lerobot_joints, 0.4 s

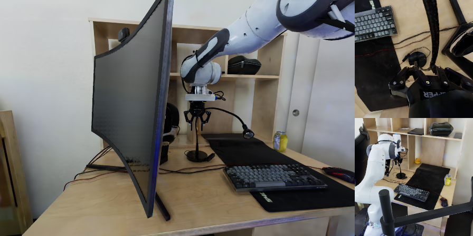R joints 17 46 -3 -68 4 111 30, 717 199 180, -5 2 -100, 30 95 0, 48. Camera 21 417 362, 97 -16 -17, -16 -99 1
{"j1.pos": 16.8, "j2.pos": 45.5, "j3.pos": -2.8, "j4.pos": -67.7, "j5.pos": 3.8, "j6.pos": 111.2, "j7.pos": 30.0, "grip.pos": 55}

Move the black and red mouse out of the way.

{"j1.pos": 16.5, "j2.pos": 44.5, "j3.pos": -2.6, "j4.pos": -67.6, "j5.pos": 4.2, "j6.pos": 110.3, "j7.pos": 29.7, "grip.pos": 55}
